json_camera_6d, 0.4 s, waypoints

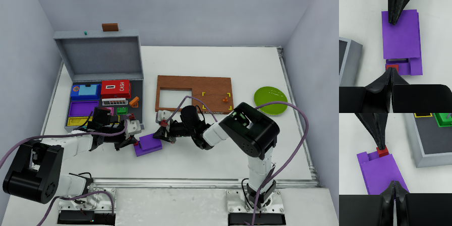R -58 91 1001, -94 9 32, 7 -88 47, 0. L -141 110 994, 77 11 63, 26 85 -46, 0. Camera 976, 0 -49 -87
{"right": {"position": [-0.058, 0.091, 1.001], "rotation": [-0.323, -0.464, -0.825, 0.072, -0.881, 0.468], "gripper": 0.000}, "left": {"position": [-0.141, 0.110, 0.994], "rotation": [0.585, -0.521, -0.621, 0.264, 0.847, -0.461], "gripper": 0.000}}

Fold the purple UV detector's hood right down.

{"right": {"position": [-0.054, 0.078, 0.976], "rotation": [-0.339, -0.477, -0.811, 0.076, -0.873, 0.482], "gripper": 0.000}, "left": {"position": [-0.142, 0.099, 0.972], "rotation": [0.591, -0.520, -0.616, 0.261, 0.846, -0.464], "gripper": 0.000}}
